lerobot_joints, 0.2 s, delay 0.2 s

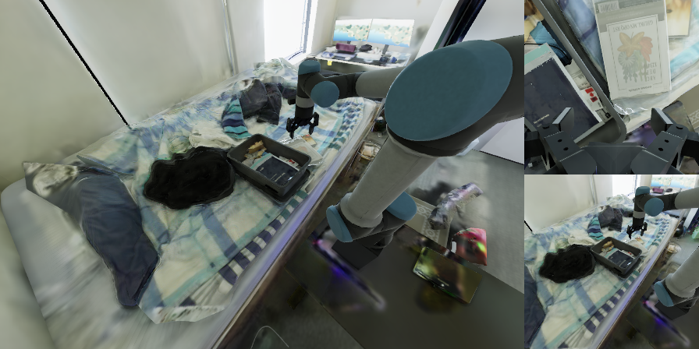R joints -210 -92 115 -112 -91 -1, 447 -104 235, -3 -1 -100, -48 -88 2, 85. Camera 63 505 769, 48 -44 -76, -70 -71 -4
{"j1.pos": -209.5, "j2.pos": -92.1, "j3.pos": 115.4, "j4.pos": -112.1, "j5.pos": -91.0, "j6.pos": -1.0, "grip.pos": 100}

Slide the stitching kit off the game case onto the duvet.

{"j1.pos": -213.8, "j2.pos": -72.2, "j3.pos": 115.0, "j4.pos": -131.4, "j5.pos": -92.8, "j6.pos": -16.8, "grip.pos": 100}
